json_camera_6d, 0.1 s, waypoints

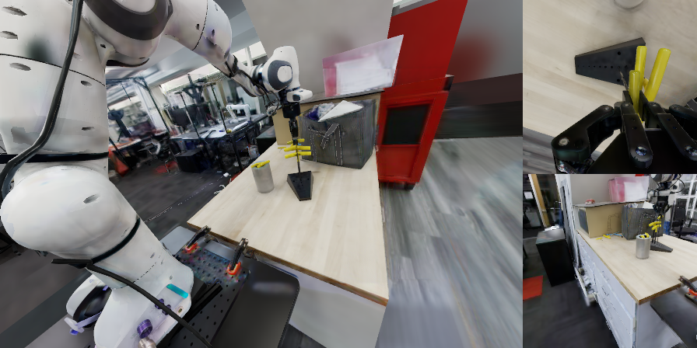R 157 -151 722, 22 85 48, 8 -51 86, 13. Camera 503, -22 -85 -47
{"arm": {"position": [0.157, -0.151, 0.722], "rotation": [-0.973, 0.146, 0.181, 0.083, -0.508, 0.857], "gripper": 0.013}}

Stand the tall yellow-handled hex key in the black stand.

{"arm": {"position": [0.159, -0.145, 0.725], "rotation": [-0.971, 0.152, 0.183, 0.080, -0.513, 0.855], "gripper": 0.000}}
